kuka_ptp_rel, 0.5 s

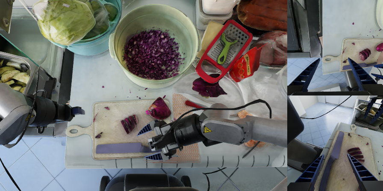R joints -71 -73 83 -126 58 -32 18, 211 -4 70, -22 76 -62, 95 32 6, 78. L joints -47 92 -39 -118 -80 -75 -135, 323 267 87, 6 -23 -97, 9 -97 23, 97. Camera 199 -1 895, 24 -1 -97, -3 -100 0

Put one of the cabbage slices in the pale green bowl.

R: PTP_REL {A1 -20.00, A2 19.87, A3 2.75, A4 13.63, A5 14.33, A6 -12.84, A7 20.96}
R: GRIP(78.2)
L: GRIP(97.6)
